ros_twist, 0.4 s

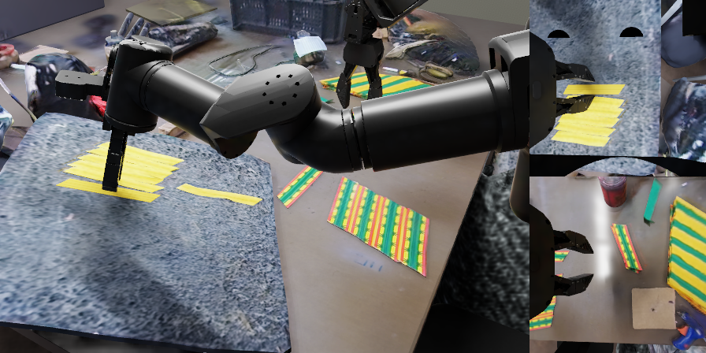R 432 -278 108, 0 0 -100, -100 -1 0, 53. L 670 318 148, 23 17 -96, 59 -81 0, 34. Camera 6 847 701, 44 -70 -56, -85 -53 0

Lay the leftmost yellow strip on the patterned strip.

right_twist: {linear: {x: 0.000, y: 0.000, z: 0.000}, angular: {x: 0.00, y: 0.00, z: 0.00}}
right_gripper: {position: 0.053}
left_twist: {linear: {x: 0.008, y: 0.004, z: -0.025}, angular: {x: 0.00, y: 0.00, z: 0.00}}
left_gripper: {position: 0.034}
